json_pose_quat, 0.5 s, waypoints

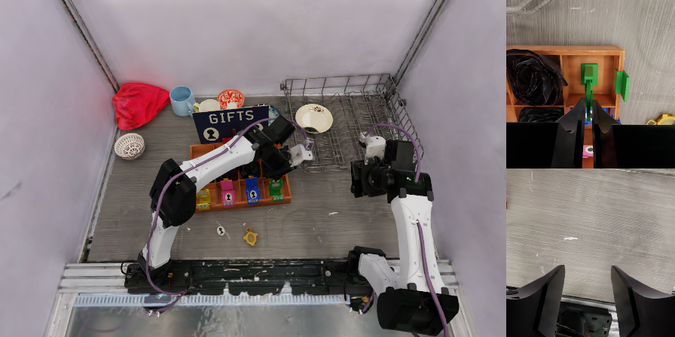R 214 -313 195, 55 10 -83, 18 -98 1, 48. L 290 -73 126, 5 -46 -89, -99 -11 0, 3. Camera -167 -5 978, 50 1 -87, -1 -100 -2
{"right": {"position": [0.214, -0.313, 0.195], "rotation": [0.024, -0.952, -0.089, -0.293], "gripper": 0.048}, "left": {"position": [0.290, -0.073, 0.126], "rotation": [0.160, 0.724, -0.647, 0.178], "gripper": 0.003}}

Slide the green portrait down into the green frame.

{"right": {"rotation": [0.024, -0.952, -0.089, -0.292], "gripper": 0.049}, "left": {"position": [0.290, -0.073, 0.114], "rotation": [0.159, 0.725, -0.645, 0.180], "gripper": 0.000}}
